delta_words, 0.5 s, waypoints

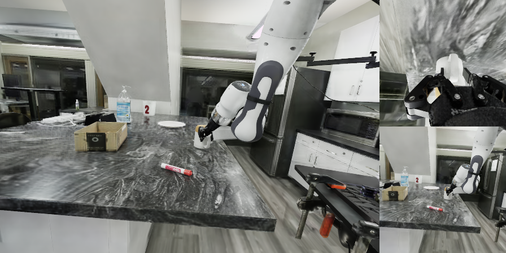R 103 216 739, -21 76 61, -94 1 -34, 47. Camera 273, 2 21 98, 100 -8 0

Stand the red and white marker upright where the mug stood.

R left 18 up 45 near 109 tipnear 3 ccw 12 tipright 2 open 14
